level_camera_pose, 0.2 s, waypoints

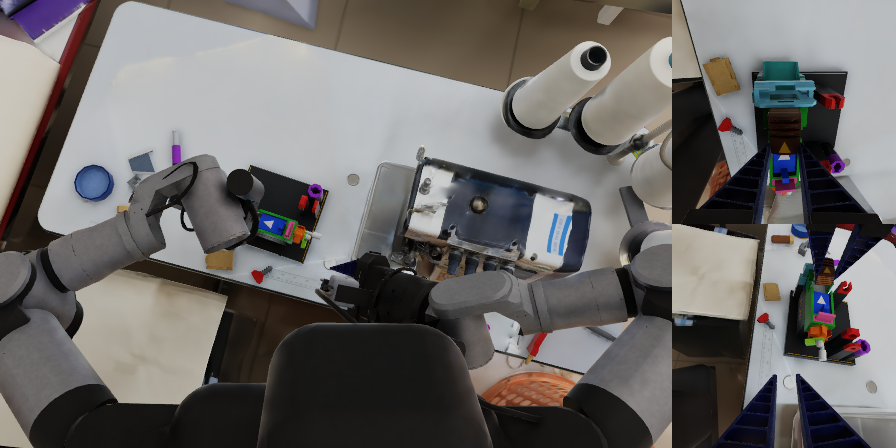R -5 1019 95, -69 67 28, 20 -20 96, 21. L -157 1029 203, 0 99 14, 31 -14 94, 29. Camera 1159, 0 98 18, 100 0 0
R499755274431567528520480596021 L461757301500599514531486594029

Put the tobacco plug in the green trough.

R499755274431567528520480596022 L461757301500599515532486594000
